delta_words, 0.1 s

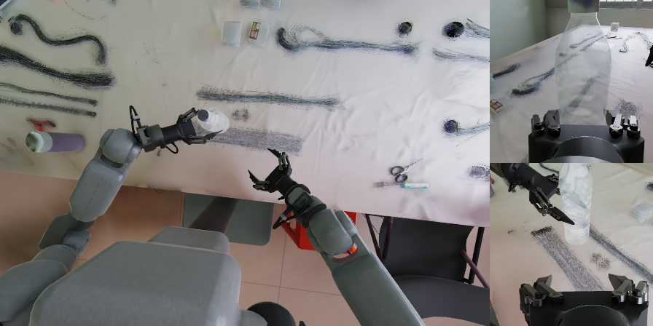R -6 715 -46, -54 71 45, 66 2 75, 89. L -142 739 78, 86 42 30, 33 0 -94, 68. Camera 927, -7 99 -8, 100 7 0

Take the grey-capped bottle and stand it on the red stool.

R left 34 up 36 away 47 tipaway 1 ccw 10 tipright 1 open 1 L right 0 tipaway 0 close 41
